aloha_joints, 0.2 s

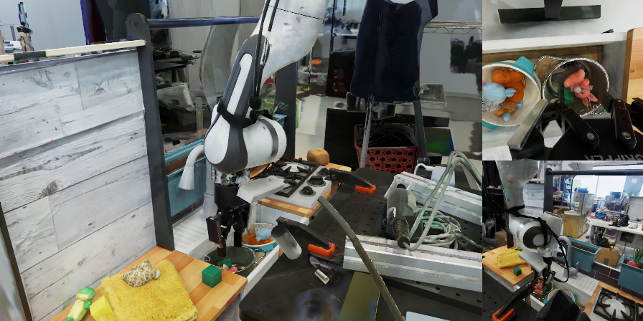R joints -4 62 4 -106 11 163 -10, 544 30 106, -8 14 -99, 3 99 13, 62. Camera 80 676 646, 52 -77 -37, -83 -56 0
[-0.062, 1.076, 0.076, -1.851, 0.185, 2.841, -0.179, 0.69]

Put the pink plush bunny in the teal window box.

[-0.055, 1.144, 0.074, -1.801, 0.184, 2.862, -0.175, 0.69]
